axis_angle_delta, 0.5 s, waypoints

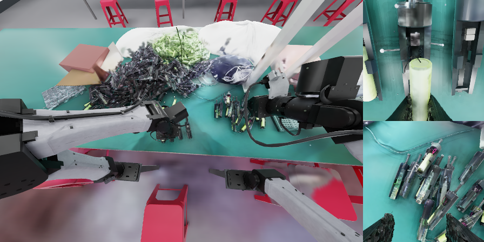R 284 -268 216, 61 14 -78, 23 -97 1, 46. L 182 66 49, 2 -6 -100, 19 -98 6, 14. Camera 48 -14 563, 39 5 -92, 6 -100 -3

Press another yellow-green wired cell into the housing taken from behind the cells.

right position: 0.0 0.0 0.0; gripper: 4.6
left position: -0.1 0.3 -0.4; rotation: 0.26 -0.93 0.25 1.6; gripper: 0.0
